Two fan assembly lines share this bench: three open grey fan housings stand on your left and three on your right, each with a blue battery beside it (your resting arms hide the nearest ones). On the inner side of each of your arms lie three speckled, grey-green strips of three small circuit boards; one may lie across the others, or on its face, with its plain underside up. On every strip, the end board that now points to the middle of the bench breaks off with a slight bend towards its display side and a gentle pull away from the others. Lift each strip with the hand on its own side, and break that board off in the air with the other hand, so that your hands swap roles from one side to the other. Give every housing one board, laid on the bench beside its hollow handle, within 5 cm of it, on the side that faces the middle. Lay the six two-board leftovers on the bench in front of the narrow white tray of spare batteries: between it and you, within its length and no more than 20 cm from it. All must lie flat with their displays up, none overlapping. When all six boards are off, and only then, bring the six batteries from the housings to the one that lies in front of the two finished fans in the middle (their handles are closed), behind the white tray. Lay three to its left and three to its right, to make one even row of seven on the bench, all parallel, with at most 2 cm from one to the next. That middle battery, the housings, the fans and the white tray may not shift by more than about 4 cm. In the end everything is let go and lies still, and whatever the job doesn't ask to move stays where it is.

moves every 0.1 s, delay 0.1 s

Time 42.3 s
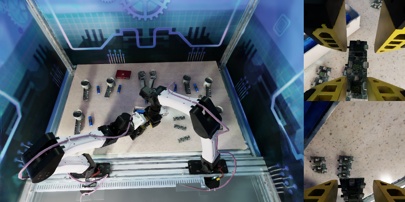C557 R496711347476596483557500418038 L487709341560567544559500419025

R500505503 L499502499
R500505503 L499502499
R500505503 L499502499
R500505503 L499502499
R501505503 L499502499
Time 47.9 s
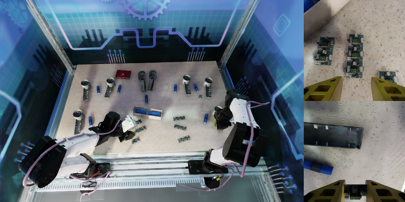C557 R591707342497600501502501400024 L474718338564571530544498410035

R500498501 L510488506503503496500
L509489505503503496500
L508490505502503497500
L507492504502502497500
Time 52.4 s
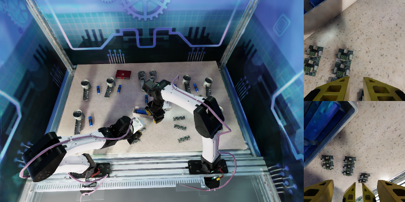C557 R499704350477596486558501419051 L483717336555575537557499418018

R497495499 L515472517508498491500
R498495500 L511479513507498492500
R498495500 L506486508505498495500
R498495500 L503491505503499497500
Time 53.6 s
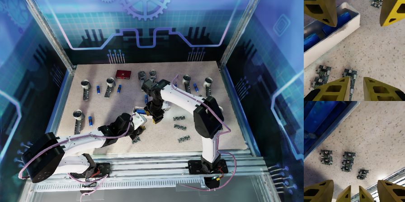C557 R498702350476596484560502420051 L487710341559567544559501419018

L497503494501510499527
L495505489501521499527
L485510492502525498514
L477519491502527499500
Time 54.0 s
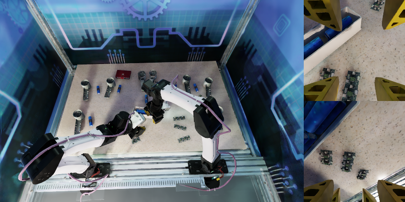C557 R498702350476596484560502420051 L485708343563565543555502417044

L477529490500520500500
L484532490499515500500
L494531487498511501500
L497529487497507501500
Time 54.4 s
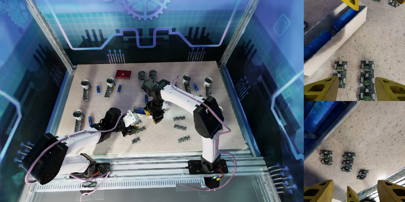C557 R498702350476596484560502420051 L478713346567564538546504411044

L499526487497506500500
L499527487497505500500
L498529485495505501500
L497528484495505501500
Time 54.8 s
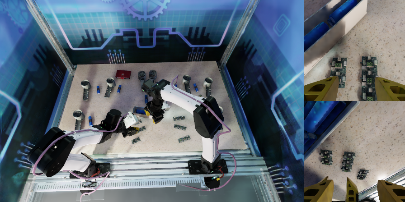C557 R498702350476596484560502420051 L478718346567564537545504411044

L496525483494505501500
L495525482494505502500
L495522482494505502500
L495519482494505502500
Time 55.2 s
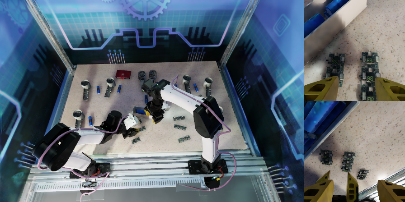C557 R498702350476596484560502420051 L478721346567565536545504411044

L495517483494505502500
L495517483494505502500
L495517482494505502500
L495517482494505502500
L496515485494504502500
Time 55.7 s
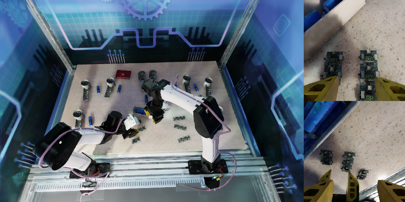C557 R498702350476596484560502420051 L477723344567565535543503410044

L498510490496502501500
L499505494
L499504495
L500502498
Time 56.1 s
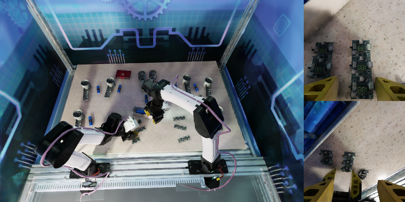C557 R498702350476596484560502420051 L477725342568567531541500409044

L499502498
L500502498
L500502498
L499501499
L499501499
L499501499
L499501499
L499501499
hold
L500502498499500500495
L500502498499500500495
L500502497500500500492
L500502497499500500495
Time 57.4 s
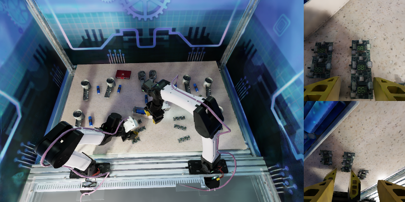C557 R498703350476596484560502420051 L477725342568567531541501409037

L500502497499500501492
L500503497499500501495
L500502497499500501485
L500502497499500501487
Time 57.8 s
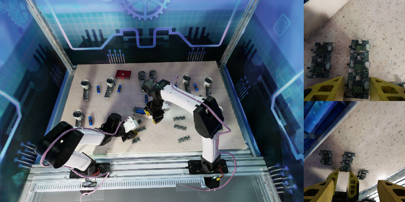C557 R498703350476596484560502420051 L477725341568566531541501409026

L492500493494496505492
L485497490489492509492
L491470500492481506492
L501444515499472503490
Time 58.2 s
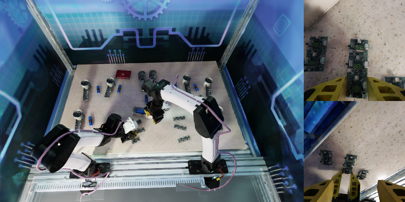C557 R498703350476596484560502420051 L475724337564572528544496411025

L526445516506477499490
L542459513508485496490
L528484510504489498490
L512490515504489498490
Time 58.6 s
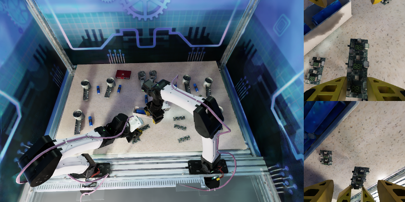C557 R498703350476596484560502420051 L486715335561572534551497414025

L505480523507489496490
L507477522508492495490
L508477521508494494490
L509477520507495494490
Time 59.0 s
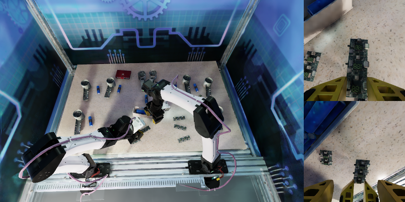C557 R498703350476596484560502420051 L485715336557573538556498417025

L509478517507496494490
L507483512505497495490
L503490507503499497490
L501495503
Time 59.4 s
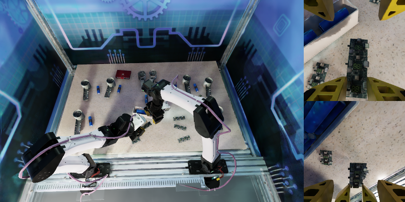C557 R498703350476596484560502420051 L487711340559568543559500419025

L501496502
L501497501
L500498500
hold
